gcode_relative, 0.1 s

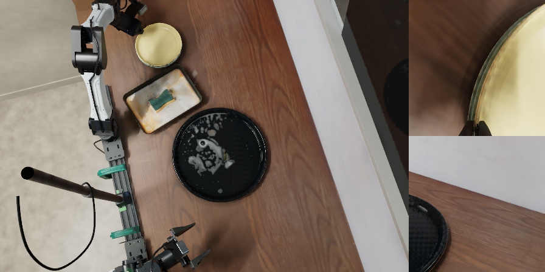R 236 -198 194, 96 29 -4, 29 -94 19, 91. L 208 633 38, 49 -3 -87, 56 -75 34, 2. Camera 266 -142 1458, 5 20 -98, 97 -26 0

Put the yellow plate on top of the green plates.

T2 G91 G1 X-0.1 Y0.8 Z1.3 A0.2 B-0.1 C0.0 S0.0
